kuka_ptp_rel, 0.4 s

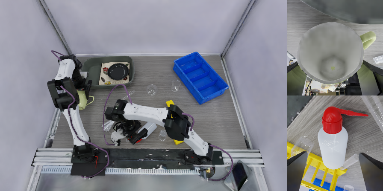R joints 72 129 114 -89 -7 -64, 122 40 81, -19 -18 -96, 67 69 -26, 86. L joints 14 130 113 -85 -3 14, 339 407 76, -23 0 -97, 0 -100 0, 76. Camera -171 -10 951, 51 3 -86, 1 -100 -2

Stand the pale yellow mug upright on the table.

L: PTP_REL {A1 0.01, A2 -0.10, A3 0.05, A4 -0.05, A5 0.00, A6 0.01}
L: GRIP(35.6)
